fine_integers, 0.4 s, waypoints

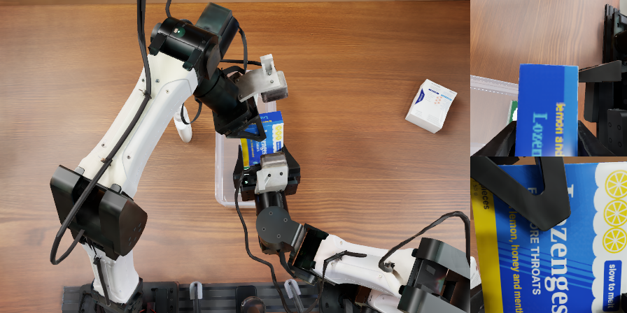R 274 -26 194, 99 11 -9, 12 -99 3, 76. L 296 -17 245, -24 -59 -77, -92 -12 38, 38. Camera 31 27 911, 30 0 -95, -2 -100 0
27376,-2634,19440,-22751,-1684,-20827,7592,29634,-1687,24488,19461,-15095,2476,3758

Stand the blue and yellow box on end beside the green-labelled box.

27384,-2649,19434,-22769,-1681,-20835,7254,29652,-1696,24548,19456,-15103,2497,2751
